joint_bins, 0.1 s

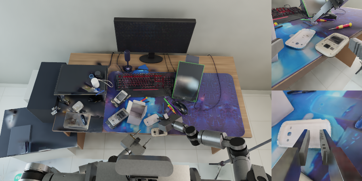R joints 145 -75 -22 64 -12 -12 -73, 486 -116 56, 50 55 -66, 58 -79 -22, 13. L joints -80 -99 156 -72 -82 -28 88, 355 -12 77, 74 -62 -25, -64 -77 0, 78. Camera -44 12 1402, 48 3 -87, 4 -100 -1

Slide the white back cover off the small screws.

126 126 130 125 128 125 129 38 128 128 128 128 128 128 128 255
